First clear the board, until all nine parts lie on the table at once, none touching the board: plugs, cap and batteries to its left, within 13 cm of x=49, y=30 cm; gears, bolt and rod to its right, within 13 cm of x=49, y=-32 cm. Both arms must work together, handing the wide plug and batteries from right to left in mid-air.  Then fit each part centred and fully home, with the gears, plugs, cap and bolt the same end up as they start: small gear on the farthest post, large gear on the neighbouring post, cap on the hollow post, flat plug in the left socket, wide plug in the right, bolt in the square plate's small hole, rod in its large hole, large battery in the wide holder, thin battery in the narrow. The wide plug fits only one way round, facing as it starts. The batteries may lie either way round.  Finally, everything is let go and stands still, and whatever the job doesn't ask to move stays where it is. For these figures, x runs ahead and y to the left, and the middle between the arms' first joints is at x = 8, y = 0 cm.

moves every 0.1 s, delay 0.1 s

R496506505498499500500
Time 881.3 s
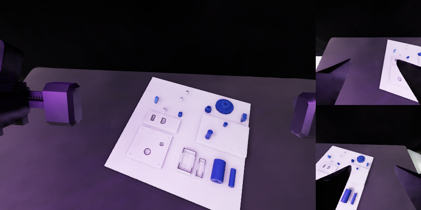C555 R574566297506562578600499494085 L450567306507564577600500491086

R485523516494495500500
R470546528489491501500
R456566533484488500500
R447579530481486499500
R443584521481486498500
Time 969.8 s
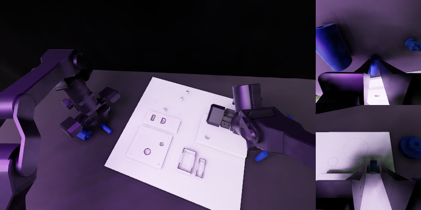C555 R565630325522579558593501463027 L456633322523596482563499578013

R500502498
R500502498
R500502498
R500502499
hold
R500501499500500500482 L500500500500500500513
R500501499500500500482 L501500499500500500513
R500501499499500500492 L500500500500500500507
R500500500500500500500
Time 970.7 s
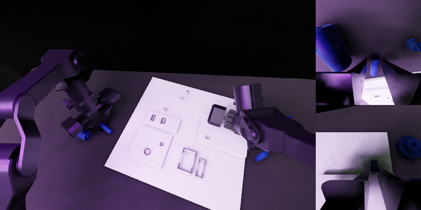C555 R567631325524579557592500462010 L456634322523596482563499578027

R500500500 L500500500
hold
hold
hold
hold
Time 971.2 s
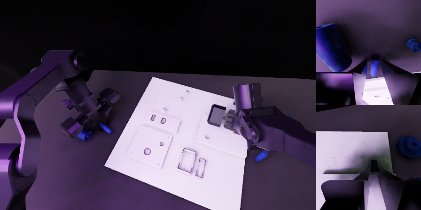C555 R566631325524579556592499462010 L456634322523596482563500578026

R500492501 L500495501
R500484502 L500489500499499500500
R492479498504493499500 L500484501
R483477494507487498500 L500484499
R487486495505490498500 L500490500
R495493499502497500500 L500497500
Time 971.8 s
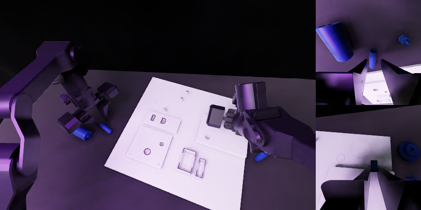C555 R562624323519577561596498472010 L456628323523596482563500578026

R501497501
R500497501
R500496502
R500496502
R500498501
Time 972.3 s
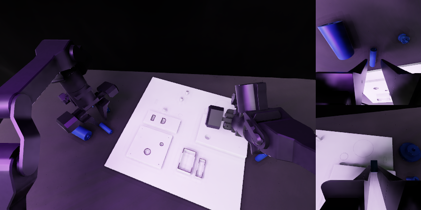C555 R562624323518577562596499473010 L456627323523596482563500578026

hold
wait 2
R492499499501497499500
R471496494503489496500
R444492486506478493500
R424490476509470490500
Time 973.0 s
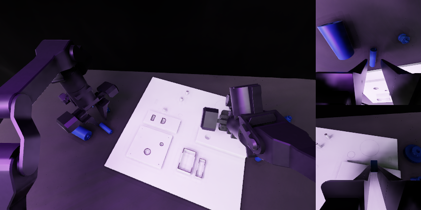C555 R554622322514574566598497483010 L456627323523596481563500578026

R417488466511466489500
R420487458512466490500
R430488455512469491500
R447491460511476493500
R468493474507485496500
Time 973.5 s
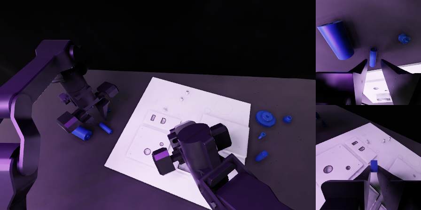C555 R516616304484560578591478535010 L456628323523595481563500578026

R488497489503494499500
R499499498
hold
hold
hold
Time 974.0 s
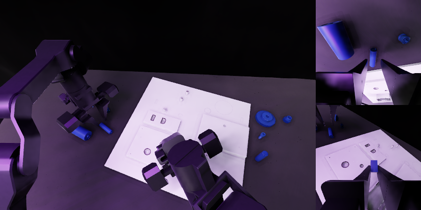C555 R510615300478557579587475542010 L456628323523595481563500578026

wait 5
L512496500502503500500
L543484495506510498500
L579469487511518496500
L602459474514524493500
L603457462514525491500
L586463458511522491500
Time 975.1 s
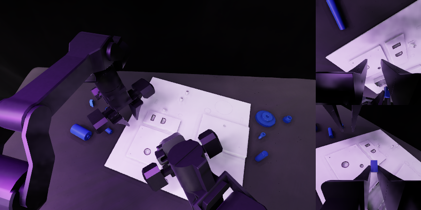C555 R510615300478557579587475542010 L488615315526596490580485558026

L554475468507515494500
L522490485503506497500
L504498497
hold
hold
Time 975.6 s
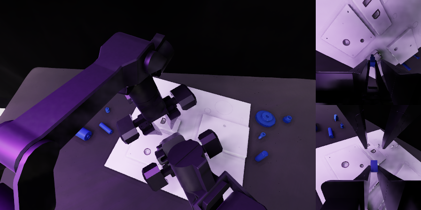C555 R510615300478557579587475542010 L506607304532595493587474542026

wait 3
L501502499501500501500
L502503498502499502500
L502504497503499502500
L501504498503499502500
L501503499
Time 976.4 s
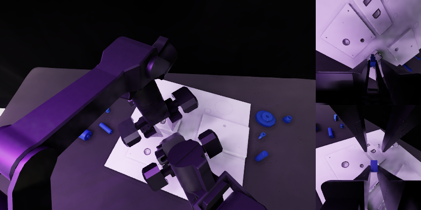C555 R510615300478557579587475542010 L507608303530595495587475542026

L501503499
L502503499
L502504498
L501504498
L501504498
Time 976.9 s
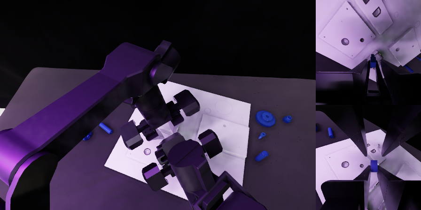C555 R510615300478557579587475542010 L508610302529595496587475542026

L502504498
L502504499
L502504499
L502504499
L501504498
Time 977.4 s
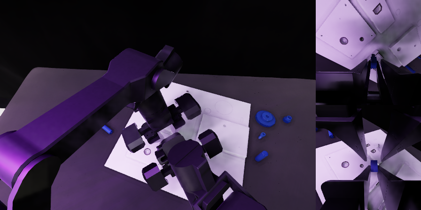C555 R510615300478557579587475542010 L509611302529595496587475542026

L501502499
hold
hold
hold
hold
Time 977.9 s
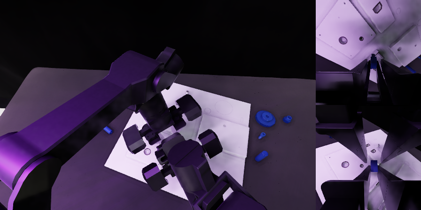C555 R510615300478557579587475542010 L509612301530595497587474542026

L500500500500500500483
L500501499500500500483
hold
hold
hold
hold
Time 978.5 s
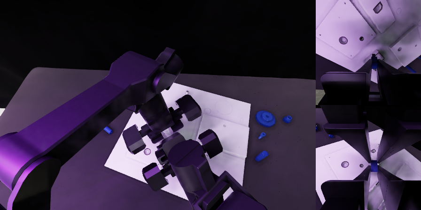C555 R511615300478557579587475542010 L509612301530595497587474542010

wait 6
R500501500500500499515
R500501500500500499515
R500499500500500500510
hold
hold
hold
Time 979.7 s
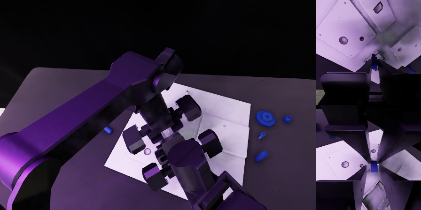C555 R510615300478557579587475542025 L509612301529596497587475542010

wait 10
L497495502
L495491504
L496492503
L499498501
hold
hold
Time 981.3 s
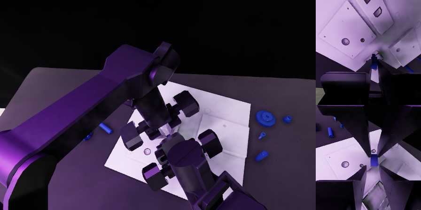C555 R510615300478557579587475542025 L508610302529596497587475543010

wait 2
L500499502
L498499503
L498498503
L498499504
L498499504
L498499504
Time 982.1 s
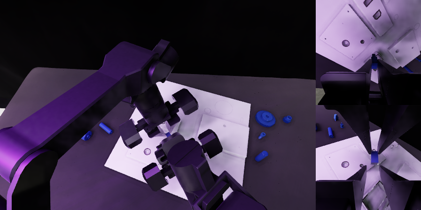C555 R510615300478557579587475542025 L507610304529596497587475542010

L497499504
L498499504
L499499502
hold
hold
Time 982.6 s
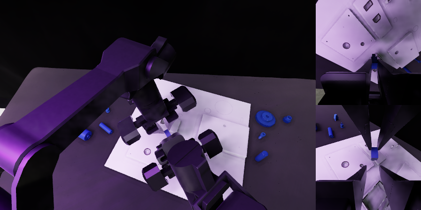C555 R510615300478557579587475542025 L506609306529596497587475543010

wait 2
L491503502499500501500
L469511506497499503500
L439520508494498506500
L416528503490498509500
L403530493487498509500
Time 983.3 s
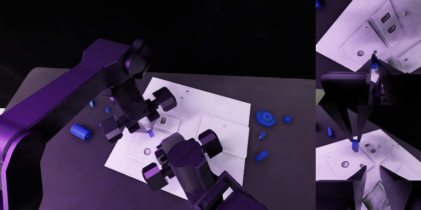C555 R510615300478557579587475542025 L490614308525596492587481545010

L401528481485498506500
L408524472485498503500
L424519467486498500500
L444513469488499498500
L467508478492499498500
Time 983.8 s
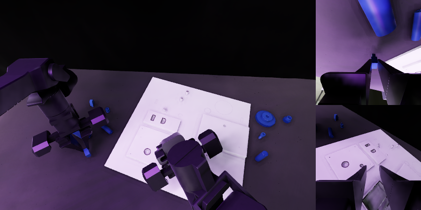C555 R510615300478557579587475542025 L446626298519593470587498550010

L487503491
L497501498
hold
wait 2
R503500504500501500500
R511501513498504500500
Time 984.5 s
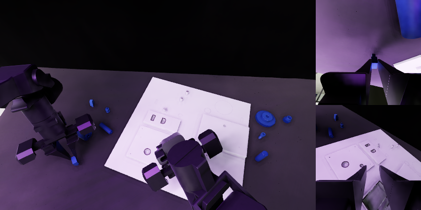C555 R511615300479557579587475542025 L440627294521592466586499550010

R524503525496508500500
R539505535494512501500
R553507542493515502500
R566508545492518503500
R578510544491520503500
